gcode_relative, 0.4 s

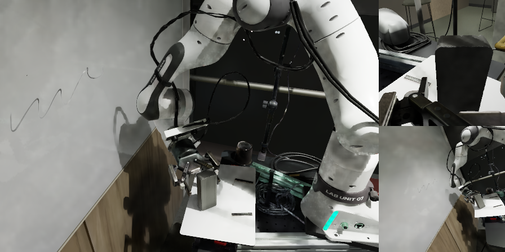R 341 73 124, -66 69 -28, 73 68 -6, 88. Camera 228 593 683, 25 -80 -55, -96 -29 0

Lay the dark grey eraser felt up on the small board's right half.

G91 G1 X-0.7 Y0.2 Z-0.3 A0.2 B0.1 C0.1 S88.2
